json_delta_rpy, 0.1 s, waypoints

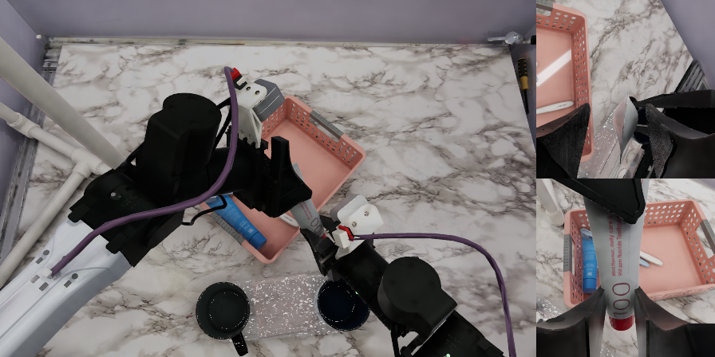R 278 -66 194, 75 61 -26, 64 -77 3, 26. L 328 -28 254, 36 -82 -45, -59 -57 57, 55. Camera 148 0 756, 34 1 -94, 2 -100 0

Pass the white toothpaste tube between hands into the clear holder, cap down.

{"right": {"position": {"x": -1.3, "y": -1.0, "z": -2.8}, "rotation": {"roll": -0.1, "pitch": 0.2, "yaw": 0.3}, "grip": 0.00}, "left": {"position": {"x": -0.5, "y": 0.1, "z": -1.1}, "rotation": {"roll": -0.1, "pitch": -0.3, "yaw": 0.6}, "grip": 0.63}}
